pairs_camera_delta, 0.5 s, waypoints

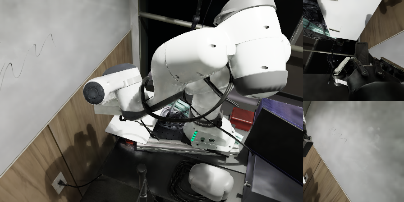R -132 -73 1053, 11 -15 98, -99 -5 10, 49. Camera 947, 0 -67 -74

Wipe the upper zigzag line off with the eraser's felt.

position x=+44 y=+10 z=+74 rotation rx=+2.3 ry=+6.8 rz=+6.6 grip=-40
